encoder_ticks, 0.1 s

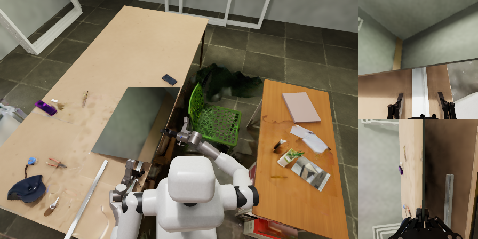R joints 35 18 -53 -87 122 13 -25, 498 134 145, 47 82 -33, -11 -31 -94, 5. L joints 52 16 -23 -127 -7 26 -30, 288 306 20, 73 -25 -64, -33 -95 0, 65. Camera -151 45 1288, 54 -3 -84, -6 -100 -1
2443,2256,1446,1053,3441,2191,1761,5,2636,2226,1786,597,1964,2344,1703,65

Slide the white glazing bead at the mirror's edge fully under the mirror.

2443,2256,1446,1053,3441,2191,1761,0,2674,2215,1763,592,1955,2314,1690,66
